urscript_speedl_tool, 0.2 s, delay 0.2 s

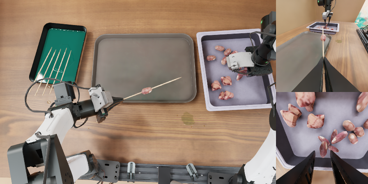R 372 809 333, 0 100 -3, -8 3 100, 38. L -95 776 214, 89 33 33, 35 -1 -94, 3. Camera 880, -4 95 30, 100 4 0

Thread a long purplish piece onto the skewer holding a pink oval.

speedl(in_tool([0.000, 0.002, 0.028, -0.01, -0.02, 0.01]), a=5) # right
rq_move(157) # right
speedl(in_tool([0.000, 0.000, 0.000, 0.00, 0.00, 0.00]), a=5) # left
rq_move(255) # left
